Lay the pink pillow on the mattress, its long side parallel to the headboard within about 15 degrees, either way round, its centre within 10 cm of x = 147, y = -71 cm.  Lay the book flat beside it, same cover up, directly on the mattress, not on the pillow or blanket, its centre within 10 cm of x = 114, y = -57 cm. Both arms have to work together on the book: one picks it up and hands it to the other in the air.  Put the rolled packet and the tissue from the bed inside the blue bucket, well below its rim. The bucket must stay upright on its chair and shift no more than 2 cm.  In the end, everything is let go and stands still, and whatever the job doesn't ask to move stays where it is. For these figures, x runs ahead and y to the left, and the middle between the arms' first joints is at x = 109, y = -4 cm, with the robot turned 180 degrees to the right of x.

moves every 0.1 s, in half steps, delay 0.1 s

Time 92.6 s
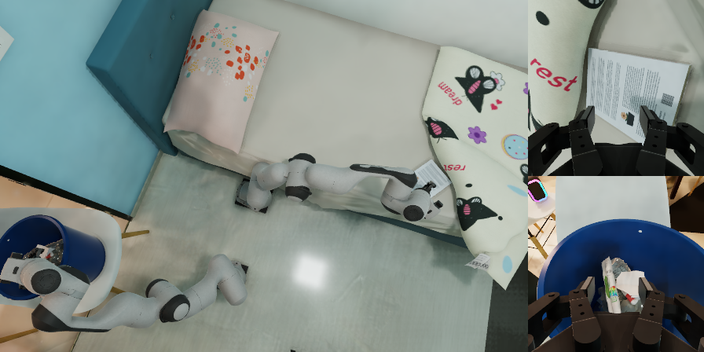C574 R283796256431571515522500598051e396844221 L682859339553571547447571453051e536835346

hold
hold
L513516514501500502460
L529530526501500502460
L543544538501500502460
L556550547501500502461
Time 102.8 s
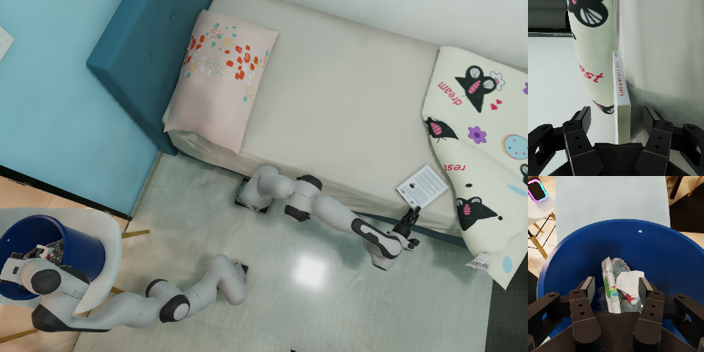C574 R283796256431571515522500597051e396844221 L678879319560501580498600501060e539845325

L519510498497506497460
L515510495497506497460
L515510494497506497460
L515510494498506496463
L515510495498506496472
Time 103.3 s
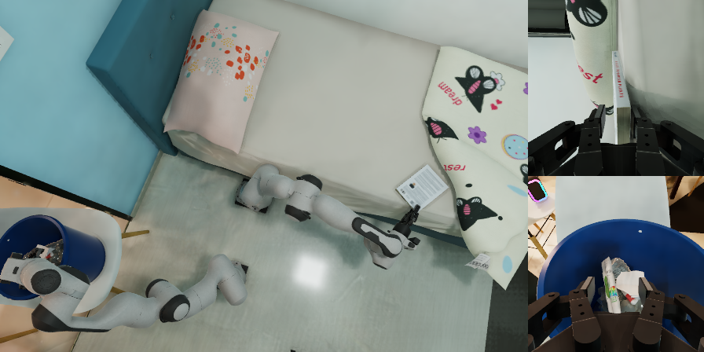C574 R283796256431571515522500597051e396844221 L679879320561501580497600501019e540846325

L512506497498504496481
L509506500497502497486
L506504499497502499486
L505502498498502501486
L504502498
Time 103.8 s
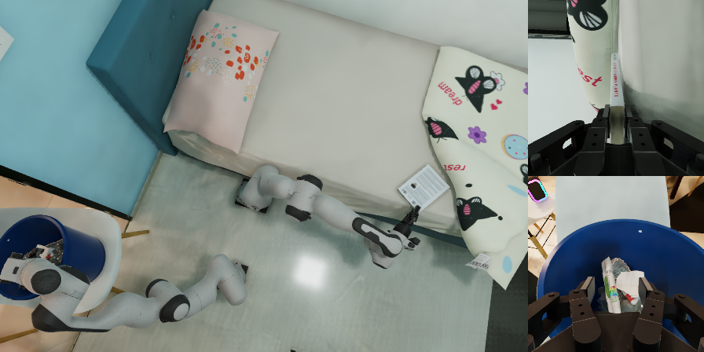C574 R283796256431571515522500597051e396844221 L680880320562500579500600500014e540846325

L503502497
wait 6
L481466482
L461428467
L442404453501504502490
L425384450500510500490
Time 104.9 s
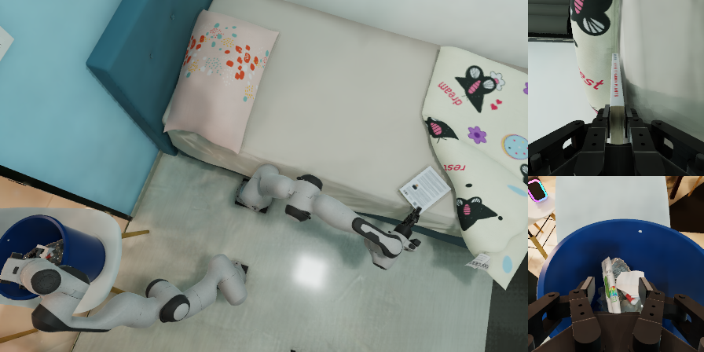C574 R283796256431571515522500597051e396844221 L680876315564501577499600499014e538844326

L411392456500520500490
L401410465502528499490
L398428473504538500490
L395438476506544499490
L394446479504546498490
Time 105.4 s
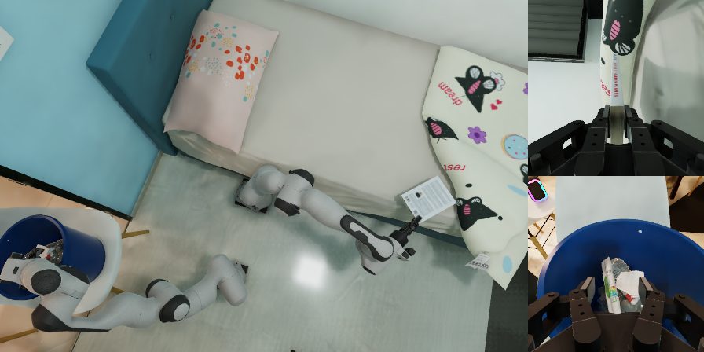C574 R283796256431571515522500597051e396844221 L668860301580503560497600499014e524833333

L390448479503548497490
L388448480500548496490
L388448480499548494490
L390448479499548494490
L392448478499546494490
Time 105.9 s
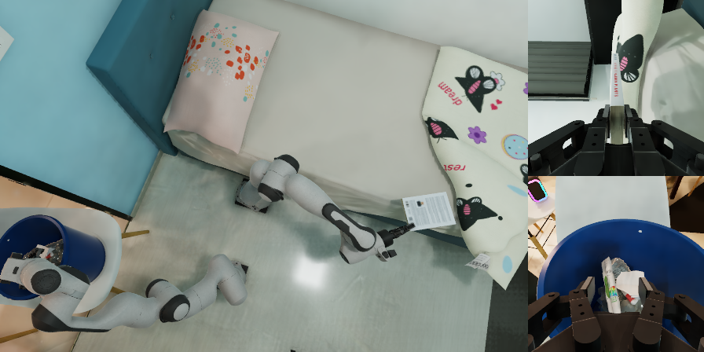C574 R283796256431571515522500597051e396844221 L656853293594503533497600500014e509824344

L414462494499532494490
L422464497498528495490
L431468498498526495490
L437468497498526495490
L450472507497518493490
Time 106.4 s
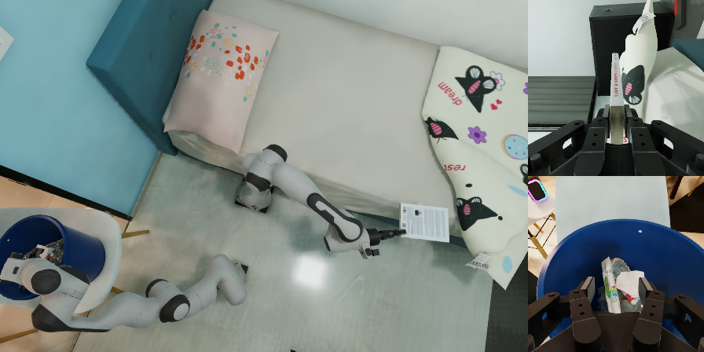C574 R283796256431571515522500597051e396844221 L644848286599503509496600502014e497821354

L455472511497514493490
L459474512497512493490
L463476510498512495490
L465476509496510495490
L468474512496510495490
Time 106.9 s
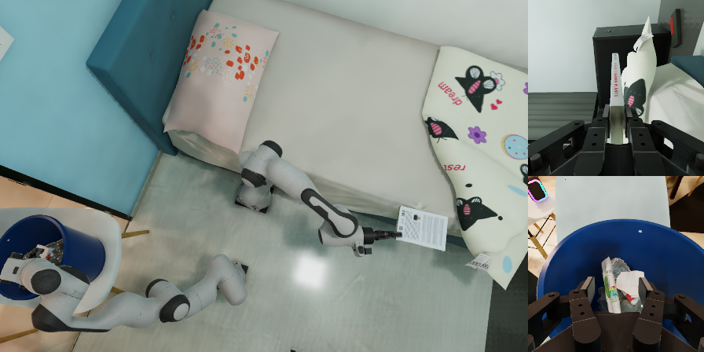C574 R283796256431571515522500597051e396844221 L640846283600504501496600502014e493821357

L468474512495508493490
L469476514497508493490
L471478513497508493490
L474480516495504493490
L479482518495502493490
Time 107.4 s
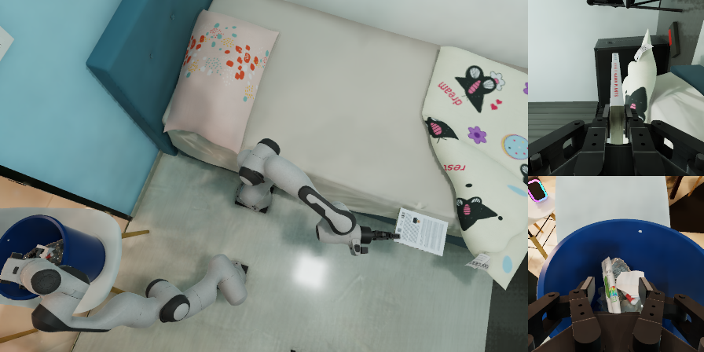C574 R283796256431571515522500597051e396844221 L637844282600503494497600502014e491821359

L482484519495500493490
L485484520496498495490
L485484520496498495490
L485484520496498495490
L487486519496498495490
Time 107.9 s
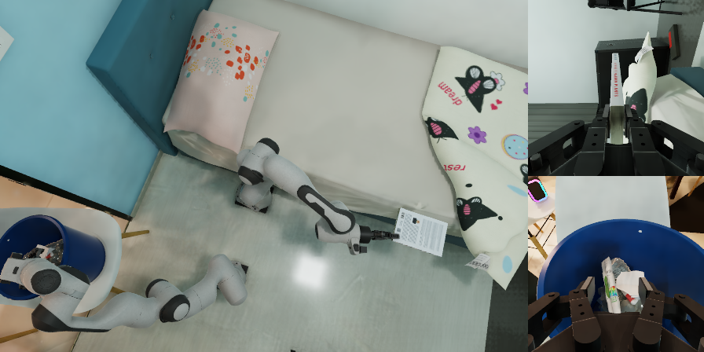C574 R283796256431571515522500597051e396844221 L636843282600503493497600501014e490821360

L489490514
L492494508
hold
hold
L503500497
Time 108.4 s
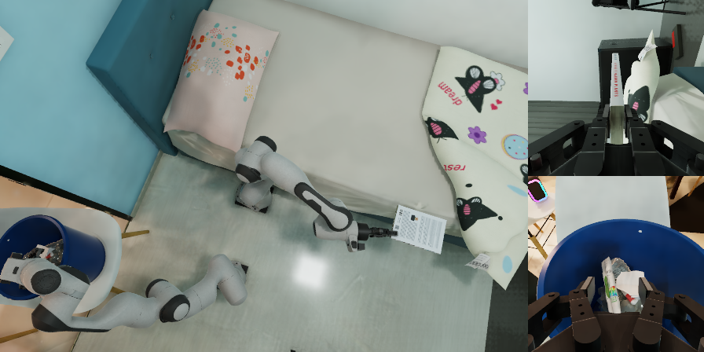C574 R283796256431571515522500597051e396844221 L634842285600501494499600500014e488821362

L505500496
L505500496
L505500498
L505502498
L505502498
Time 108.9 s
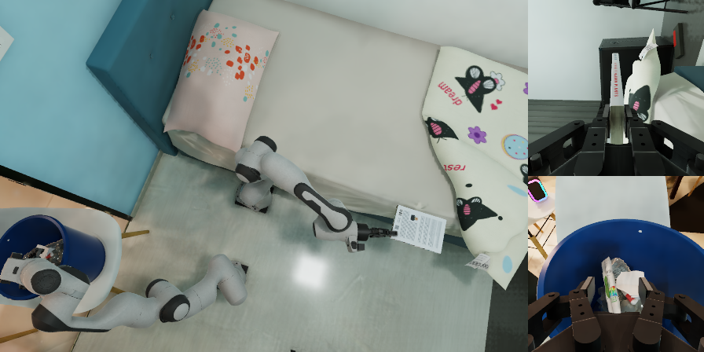C574 R283796256431571515522500597051e396844221 L634842285600501494499600500014e488821362

L505502498
L505500498
L503498497
L503496497
L503496497
L503496497
L504496498
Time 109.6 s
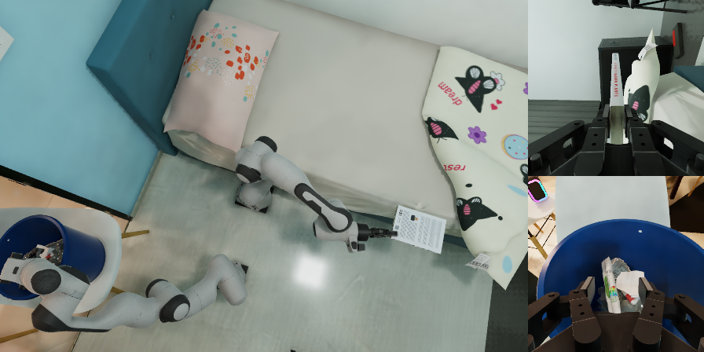C574 R283796256431571515522500597051e396844221 L634842284600501494499600500014e488821362

hold
hold
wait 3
R514486516501504502500e503496503
R555446559499514507500e514484516
R623390620500530515500e531464535
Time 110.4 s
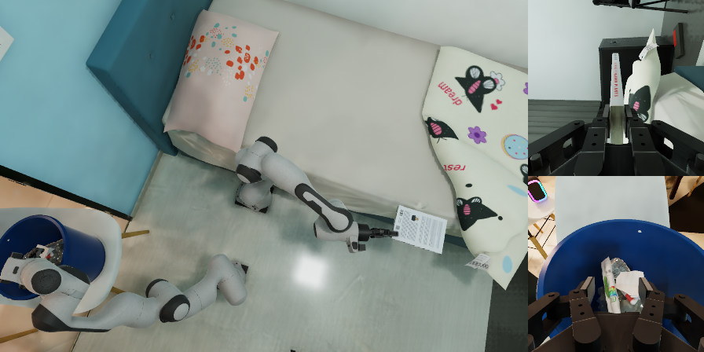C574 R285794258431570517524500597051e398843223 L635842284600501494499600500014e489821361

R709334681497548523500e555444555
R679362642494536520500e550448550
R743340655490544526500e572436560
R670394598491530519500e554456542
R750370621492548526500e570450550
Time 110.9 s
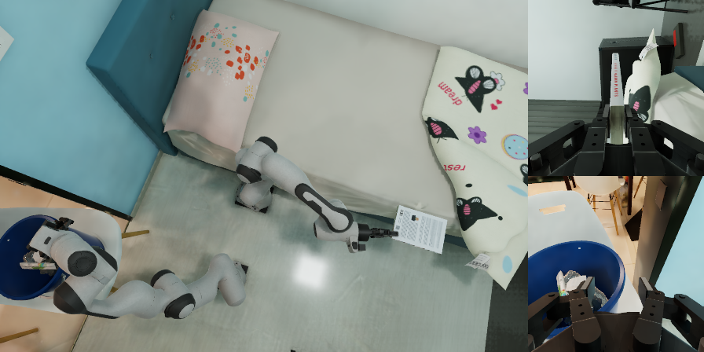C574 R323766288429560537549505587051e405836229 L635842284600501494499600500014e489821361

R680412580493536518500e551464536
R779388597492554527500e576456543
R706422564492540521500e559468531
R806406564491556530500e584460533
R720438538493540523500e566470525
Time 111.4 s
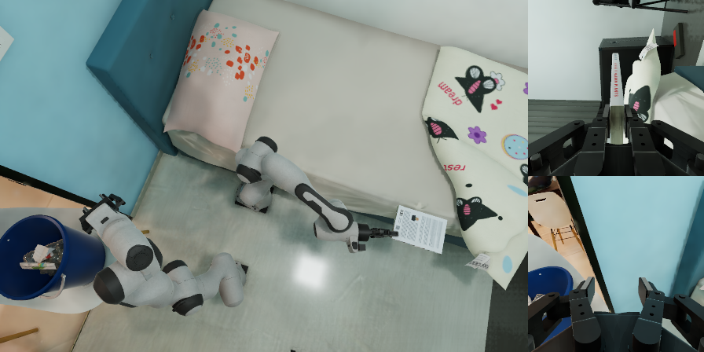C574 R374746304435548559573518566051e418828234 L635842284600501494499600500014e489821361

R810432523492556532500e587466523
R719456510493540523500e565476517
R793458486492554532500e583474514
R704476486493540523500e564482511
R761480457492552532500e576482504
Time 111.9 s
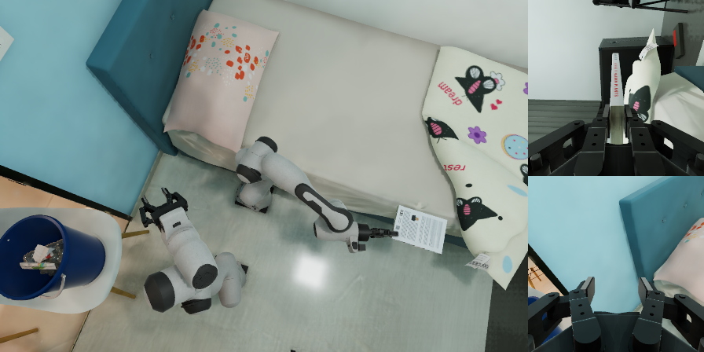C574 R425736303448539576585532542051e431824236 L635842284600501494499600500014e489821361

R785492426492558536500e584484498
R720498438493546529500e566488497
R709508423493542529500e567490492
R670514429492536527500e560492491
R629514441493530523500e545496493
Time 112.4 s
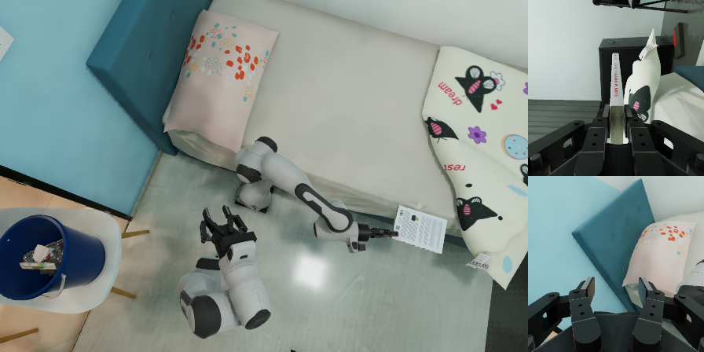C574 R467736288466532589586548516051e441822235 L635842284600501494499600500014e489821361

R577510466494520516500e530498498
R535506489495510509500
R509504505494504507500
R501504508495502504500
R501504508495502504500
